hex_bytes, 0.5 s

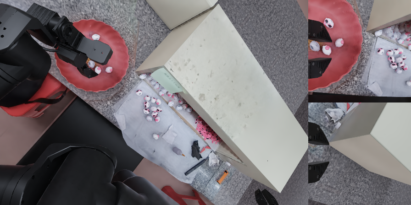R 767 582 -499, 16 82 55, 98 -5 -21, 35. L 66 691 55, 44 87 -23, -48 1 -88, 34. Camera 767, 37 92 -10, 93 -38 0

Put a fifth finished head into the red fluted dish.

800800800800800800AF3CBC7FDA4789CA03796AE7
